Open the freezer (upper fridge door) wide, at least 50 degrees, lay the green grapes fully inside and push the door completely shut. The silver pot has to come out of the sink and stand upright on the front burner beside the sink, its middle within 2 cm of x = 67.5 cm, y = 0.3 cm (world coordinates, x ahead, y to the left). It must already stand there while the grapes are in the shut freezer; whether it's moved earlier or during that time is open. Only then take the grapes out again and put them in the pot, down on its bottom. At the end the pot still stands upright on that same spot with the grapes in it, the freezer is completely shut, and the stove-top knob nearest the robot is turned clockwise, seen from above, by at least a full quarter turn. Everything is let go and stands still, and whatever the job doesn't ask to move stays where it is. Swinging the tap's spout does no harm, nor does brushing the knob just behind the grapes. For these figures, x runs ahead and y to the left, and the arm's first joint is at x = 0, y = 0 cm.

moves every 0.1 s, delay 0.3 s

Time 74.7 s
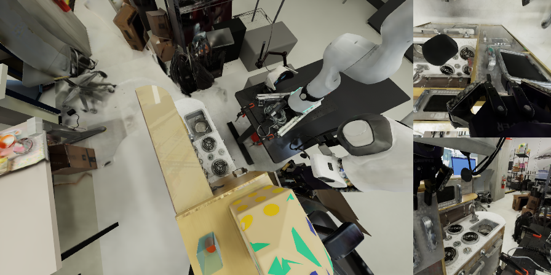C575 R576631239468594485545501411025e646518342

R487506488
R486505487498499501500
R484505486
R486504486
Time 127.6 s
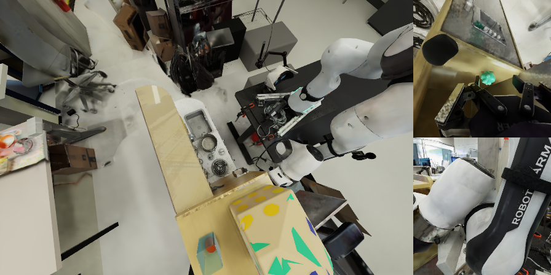C575 R571673215467575444586500449072e630548304

R500498502
R500498502
R500498502
R500498502
R500498502
R500499502
R500499502
R500500503
R501500503
R501500503
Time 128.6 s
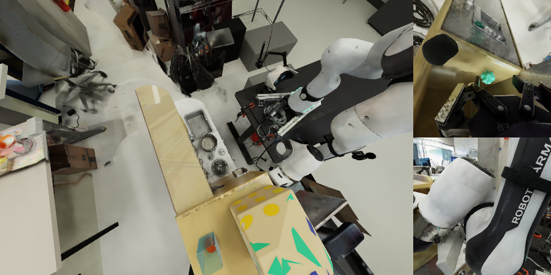C575 R571673215467575443586500449072e630548304

R501500502
hold
hold
R493509490498501502500
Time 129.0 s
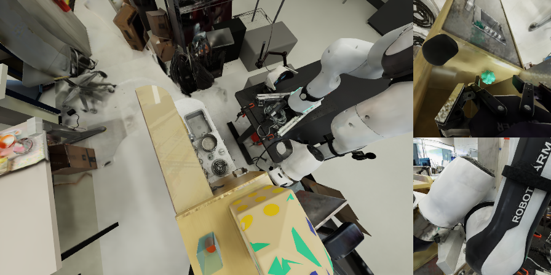C575 R571673215467576444586500449072e630548305

R485517480496501503500
R482522474495501504500
R475523464495500504500
R470522457495499503500
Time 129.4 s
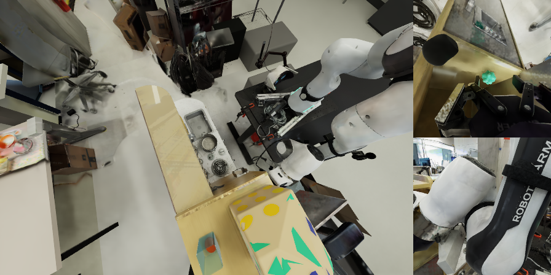C575 R571673216466576444586500448072e630548304

R473518460496499503500
R476518466497499502500
R482519471
R489517476
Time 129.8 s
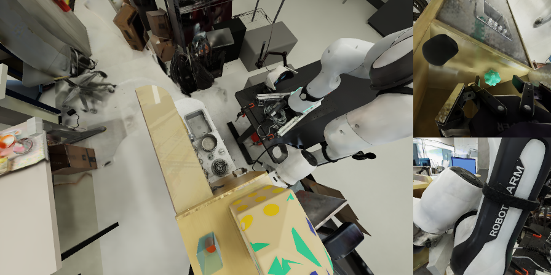C575 R565677210464574443585502448072e628554301

R493515481
R496513485498499500460
R497511488498499500460
R497510489498499500460
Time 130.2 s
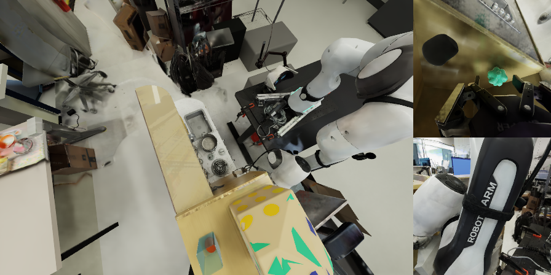C575 R560679204462573443585502447072e626559299

R498509490498499500460
R498509491498499499460
R499509492499499499460
R500509495499499500460
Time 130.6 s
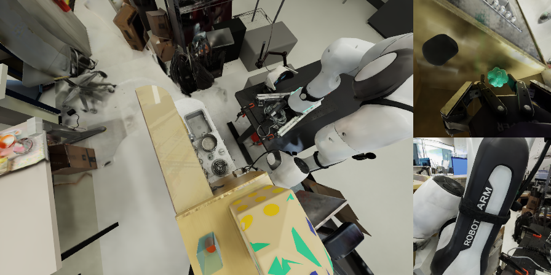C575 R560680203462573442585502447047e625561298

R501509498500499500460
R502509501
R503509502
R504509503
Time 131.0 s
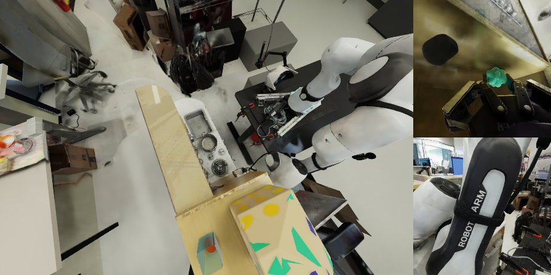C575 R558680201463571441585501447043e624563298

R504509504
R510505510
R515502515502499499490
R518500519
R518500520
R520498522503499498490
R521496523503499498490
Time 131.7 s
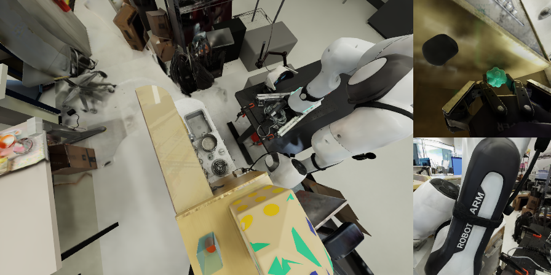C575 R558680200462571440585501448043e624563298

R521495523503499498490
R520494522503499498490
R519493521503499498490
R519492521502499499490
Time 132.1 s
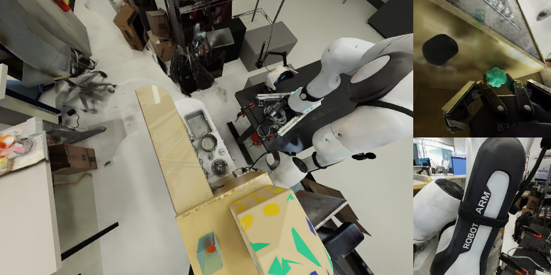C575 R560680202463571440585500448042e624562298

R518490520
R516490518
R513490515
R511490513
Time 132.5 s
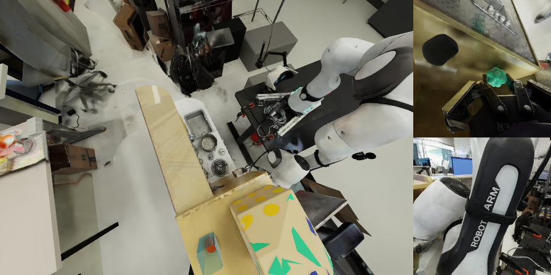C575 R563680205464572441586500448042e625560299

R509490512
R508490511
R508490511
R507491510
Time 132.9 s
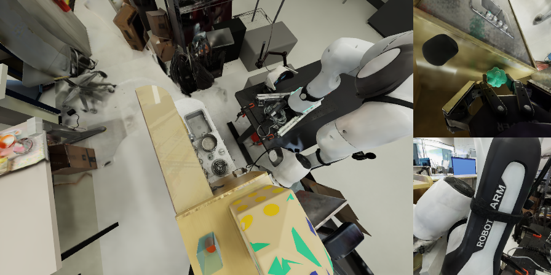C575 R565680206465572441586500448042e626559299

R505493508
R503496506
R501499504
hold
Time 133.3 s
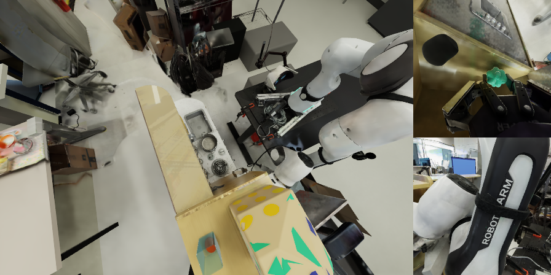C575 R566678208465573441586500449042e627557300

R498502499
R498502498
R498502497
R498502497
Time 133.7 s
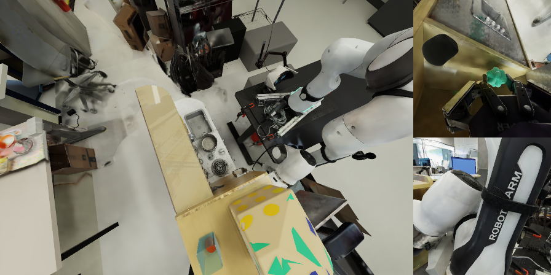C575 R567677210465573441586500449042e628555301

R498502497
R498502497
R498502497
R498502497
R498502497
R499502497
R499502498
R499501499e496501502
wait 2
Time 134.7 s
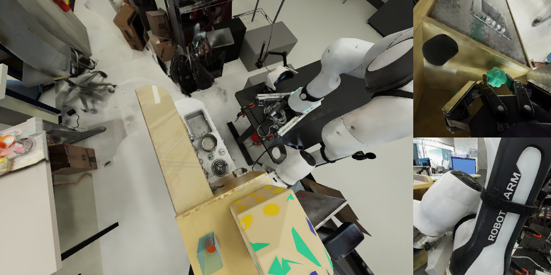C575 R567677209465573441586501449042e628555301

hold
hold
hold
hold
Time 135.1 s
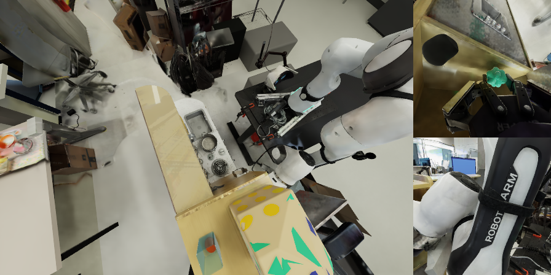C575 R567678209465573441586500449042e627555301

hold
hold
R511497511503499498490
R522495522505497496490
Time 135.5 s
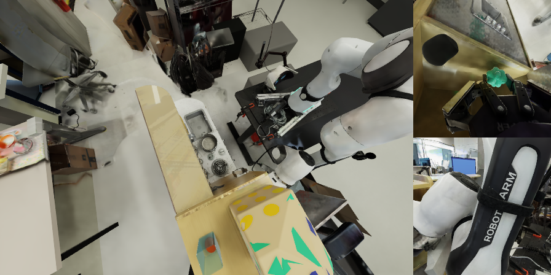C575 R566678209465573441586500449042e626555301

R532493532508496494490
R529492531507497495490
R531489537509497494490
R534488541510496494490
R538488546511496493490
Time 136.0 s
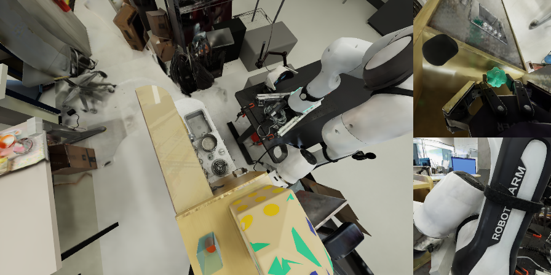C575 R570678212467575442587499450042e627553303

R530489539509497494490
R525490545509499495490
R522492550509501495490
R522493557510502495490
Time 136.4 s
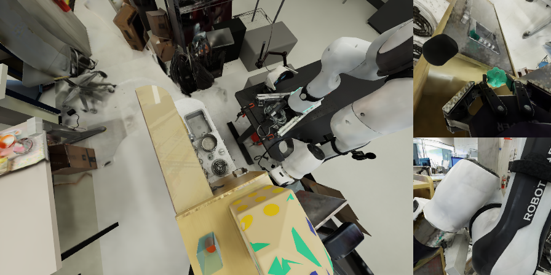C575 R578676219473580446588498453042e628546308

R518494546508502496490
R510494548508504497490
R501495551508507497490
R496497556509510498490
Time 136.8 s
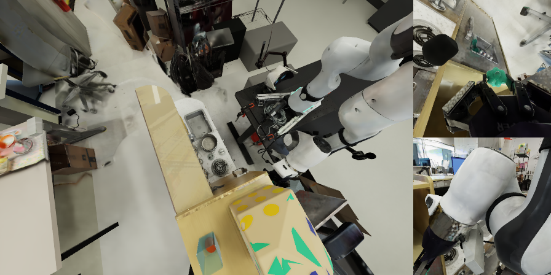C575 R583675230475584451588498452042e630539313

R498496545507509498490
R498496544506510498490
R496497545506511498490
R492499551507514498490
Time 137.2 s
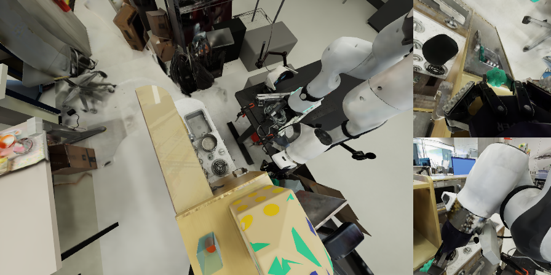C575 R582676242474587458585500447042e631535317

R495498540505511499490
R493498539505510499490
R491499540505510498490
R485500546506512498490
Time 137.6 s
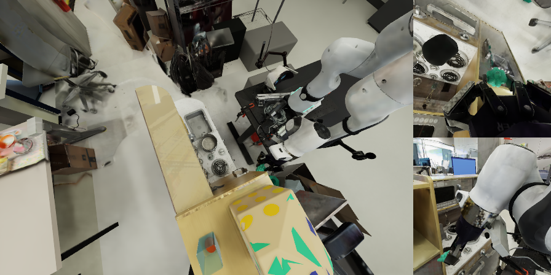C575 R579677252471589464580502440042e633533319

R489499537505509498490
R486499535504509498490
R484501534504509498490
R478503538504510498490
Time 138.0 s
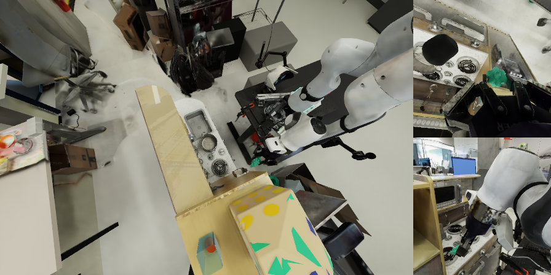C575 R573678264467590472573505431042e634532319

R483502531503508498490
R478505529503507498490
R474509528503506497490
R467512528503506497490
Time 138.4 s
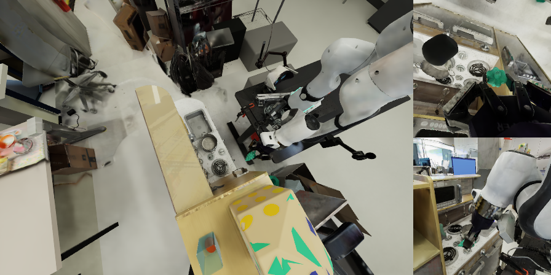C575 R567679273465591477567507426042e632532320

R473510520502504498490
R469512517502503498490
R468514514502503497490
R462516514502503497490
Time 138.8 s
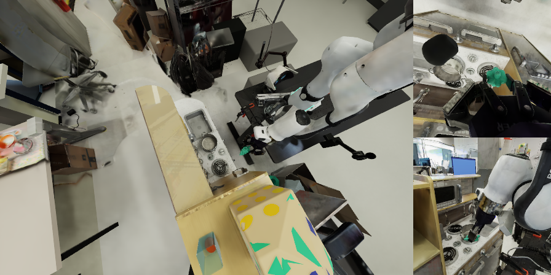C575 R559681281465592481562507421042e628533323

R469513511502502497490
R467514511502502497490
R465515511502501497490
R460516512501502497490
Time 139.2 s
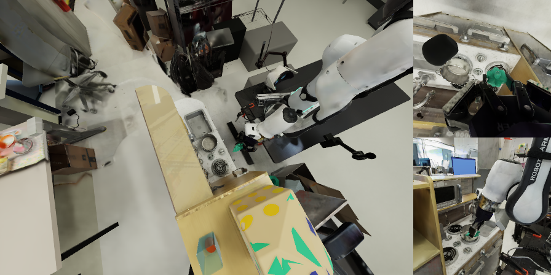C575 R549684286466592483559507419042e620536325

R468514510501501498490
R467515512502501497490
R466517512502501497490
R461517512502502497490
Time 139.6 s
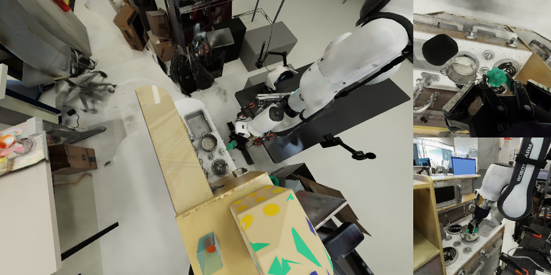C575 R539687289467593484557506418042e612539329

R468514510502501498490
R466515511502501497490
R465517511502501497490
R462517512502501497490
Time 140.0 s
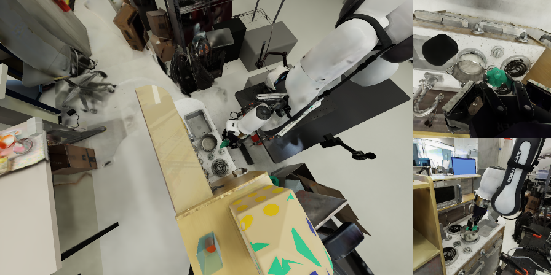C575 R529690293468593485555505417042e605543334

R467515511502501498490
R471515510
R476514508502501498490
R479513507502501497490
